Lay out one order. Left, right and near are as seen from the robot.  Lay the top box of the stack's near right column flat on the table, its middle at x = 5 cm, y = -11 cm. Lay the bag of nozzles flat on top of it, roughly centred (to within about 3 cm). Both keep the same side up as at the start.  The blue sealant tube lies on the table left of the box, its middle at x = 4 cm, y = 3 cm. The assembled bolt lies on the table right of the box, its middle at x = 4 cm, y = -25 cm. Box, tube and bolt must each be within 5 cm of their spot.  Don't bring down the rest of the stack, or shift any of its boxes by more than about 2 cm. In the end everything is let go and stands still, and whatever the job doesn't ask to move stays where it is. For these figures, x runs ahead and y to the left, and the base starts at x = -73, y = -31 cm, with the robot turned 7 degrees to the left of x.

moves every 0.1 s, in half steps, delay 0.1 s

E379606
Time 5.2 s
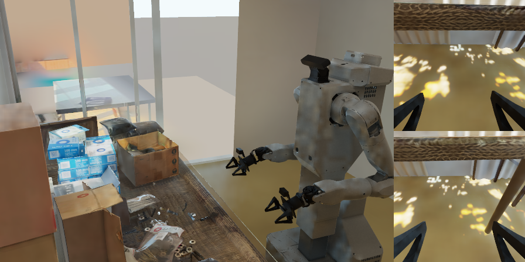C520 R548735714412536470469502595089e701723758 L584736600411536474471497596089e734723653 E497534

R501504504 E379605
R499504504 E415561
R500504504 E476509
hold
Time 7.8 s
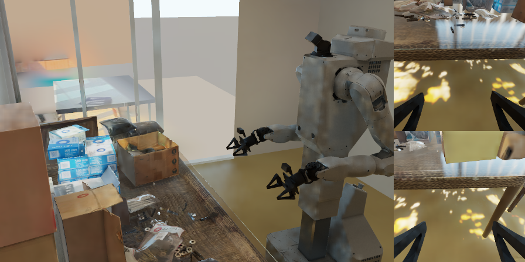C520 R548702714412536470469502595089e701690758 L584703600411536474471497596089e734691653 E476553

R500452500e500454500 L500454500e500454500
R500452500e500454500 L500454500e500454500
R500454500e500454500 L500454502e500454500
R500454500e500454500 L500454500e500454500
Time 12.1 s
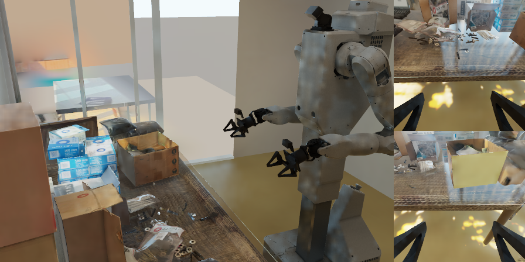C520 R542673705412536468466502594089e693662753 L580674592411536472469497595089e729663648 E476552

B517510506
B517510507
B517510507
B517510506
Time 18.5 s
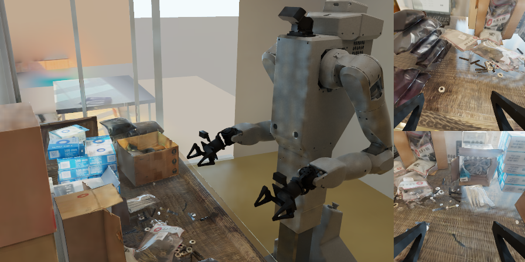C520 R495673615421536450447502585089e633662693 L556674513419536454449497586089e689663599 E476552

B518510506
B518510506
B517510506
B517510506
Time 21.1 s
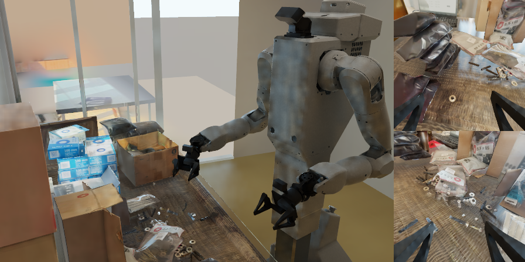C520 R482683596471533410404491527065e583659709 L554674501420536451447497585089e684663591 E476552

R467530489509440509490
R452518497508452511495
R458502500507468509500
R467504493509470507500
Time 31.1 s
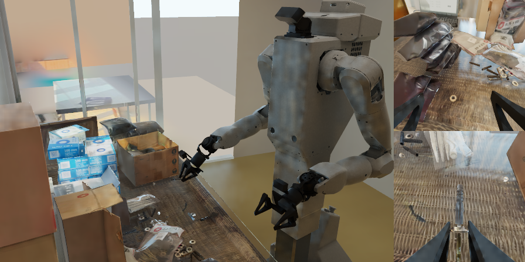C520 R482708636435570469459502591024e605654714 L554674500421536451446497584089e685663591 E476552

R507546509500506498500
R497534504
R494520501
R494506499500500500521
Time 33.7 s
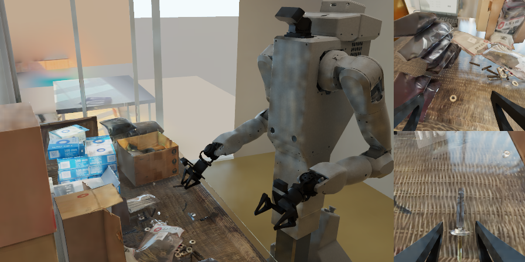C520 R484715638435571474465502594043e609656709 L554674500421536451446497584089e685663591 E476552

R491390494486516500510
R478370501478522501514
R465368505472526500510
R440374521465530501511e487528441
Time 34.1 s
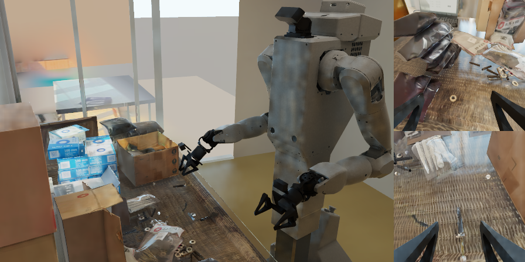C520 R480696640432569475477513596058e612658704 L554674500421536451446497584089e685663591 E476552

R425380525460532500507e463532439
R415386535460530500510
R411388541459532502507
R408406534451532500508e421532421
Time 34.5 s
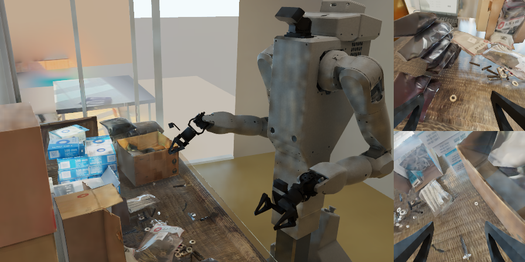C520 R465674649426563474499538593070e606665691 L554674500421536451446497584089e685663591 E476552

R399416535443534499505e405524436
R389436551445532499500
R387452559447530500500
R387470551440528497500e399500470
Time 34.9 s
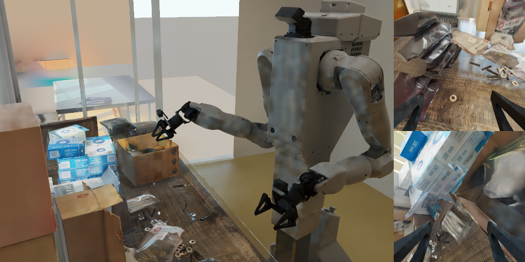C520 R447660658421553470518567572075e590671677 L554674500421536451446497584089e685663591 E476552

R381480550436528496500e397494484
R370490538446524498500
R362494525451524500500
R366504477457514501500
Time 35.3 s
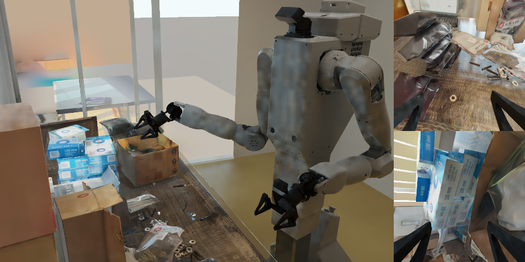C520 R422659668416542467532589532075e569670669 L554674500421536451447497584089e684663591 E476552

R367512455464510500500e392474455
R399510462478506501500e419476473
R437498478488502502500
R474484500495502503500
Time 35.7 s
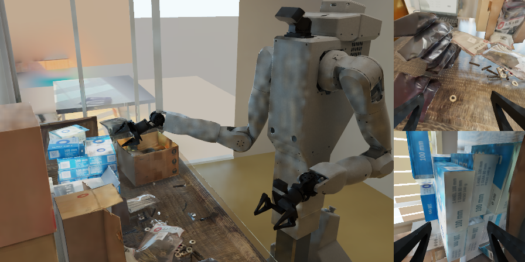C520 R404663658415536463533593514075e555667662 L554674500421536451446497584089e684663591 E476552

R491494509
R497492506
R499492504
R499494506
R499494504
R499494504
R499494504
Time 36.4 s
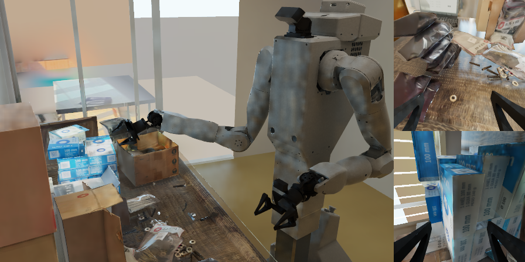C520 R401662659414534463532594513075e552667661 L554674500421536451446497584089e685663591 E476552

R500494502
R500496502
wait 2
R500496500
R500496500
R500496500
R500496500
R500496500
R500496500
R491504494500502500500
R483512491500504500500
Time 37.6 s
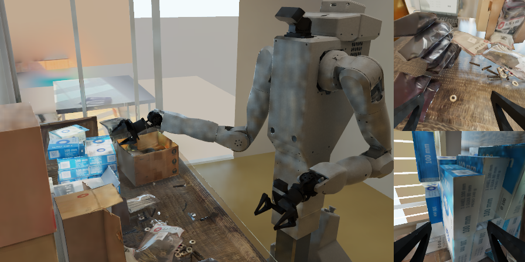C520 R401662659414535463532594513075e552667661 L554674500421536451446497584089e685663591 E476552

R474520488500506500500
R469516479500506500500
R473508481
R476498488
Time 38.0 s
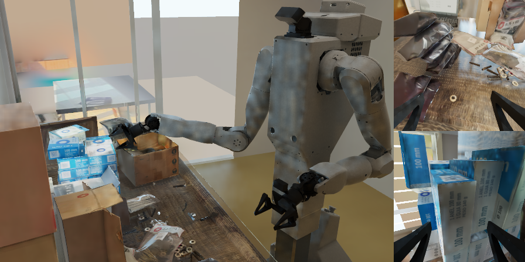C520 R397667658413536467534593512075e550666660 L554674500421536451446497584089e684663591 E476552

R479494493
R479492493
R486492496500502502494
R493492495500500502494
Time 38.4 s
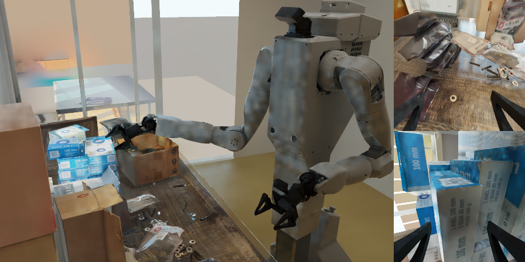C520 R393668657412536468534593512074e547665659 L554674500421536451446497584089e684663591 E476552

R499494496498500500488
R499496496498500500488
R499494494500500500488
R499496494500498500488
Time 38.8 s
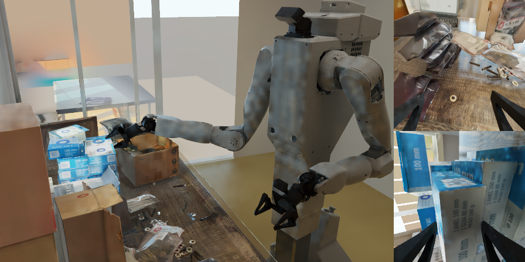C520 R393667656412535468533594512058e546665659 L554674500421536451446497584089e684663591 E476552

R501494496500500500488
R501494496500500502488
R500496498500500500494
R498494500500500500488
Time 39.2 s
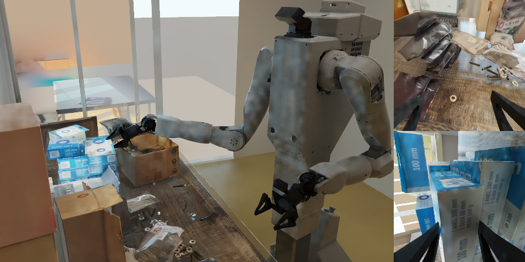C520 R393668656412536468534593512050e546665659 L554674500421536451446497584089e684663591 E476552

R498494498500500500494
R500494498500500502494
R505490509500500502494
R509484518500500500504
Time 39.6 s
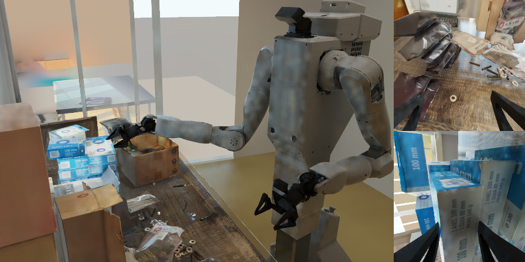C520 R393668656412536468534593512050e546665659 L554674500421536451446497584089e684663591 E476552

R513474522
R514466525
R513440518
R512422512
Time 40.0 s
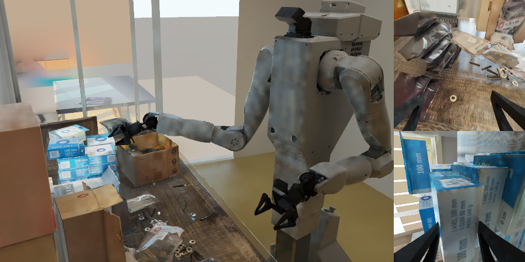C520 R395665660413538468536593512050e547665660 L554674500421536451446497584089e684663591 E476552

R507424507
R503438505
R501466504
R499480504
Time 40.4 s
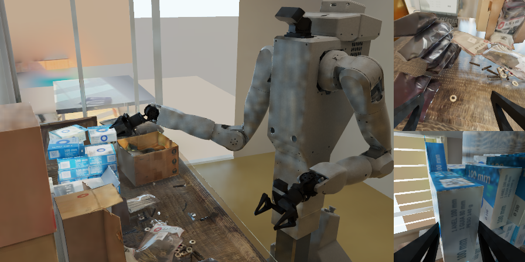C520 R397655661413537468535593512049e547665660 L554674500421536451446497584089e684663591 E476552

R497486504
R497488504
R497488504
R499488504
R500490502
R500490502
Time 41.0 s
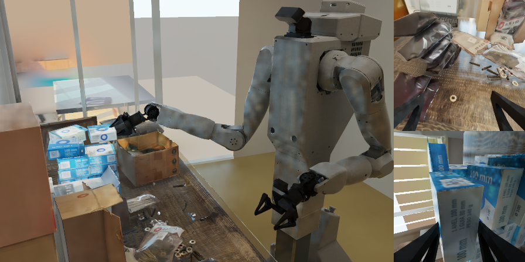C520 R397654661413537468535593512050e546665660 L554674500421536451446497584089e684663591 E476552

R500492500
R500492500
R500494500
R500496500
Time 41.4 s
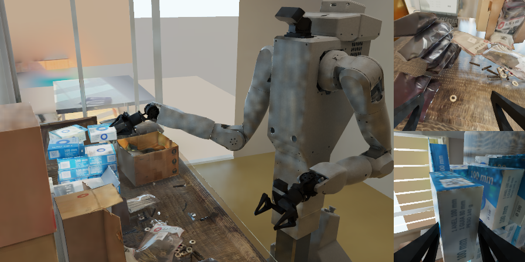C520 R397653661413536468534593512050e547665660 L554674500421536451446497584089e684663591 E476552

R500496500
R500496500
hold
R500496500
R500496500
R500496500
R500496500
R500496500
hold
R513492506
R527488510
R559486511
R586490507
R606506470
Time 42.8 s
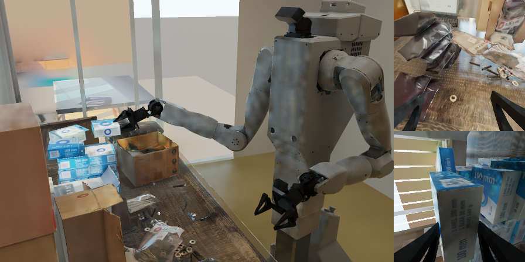C520 R403648664412535468532594512050e551666660 L554674500421536451446497584089e684663591 E476552

R609520436
R613524415e619522476
R615522411e626516485
R618522421
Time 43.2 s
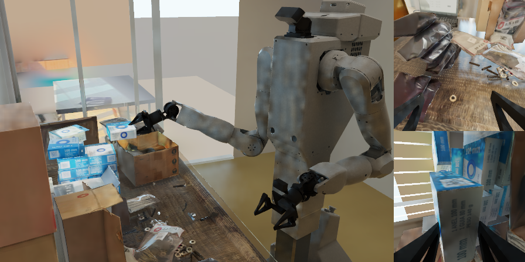C520 R424649652412535467533594512050e571671656 L554674500421536451446497584089e684663591 E476552

R617524435
R616540429e634494513
R616544421e634488533
R618560433e639480546
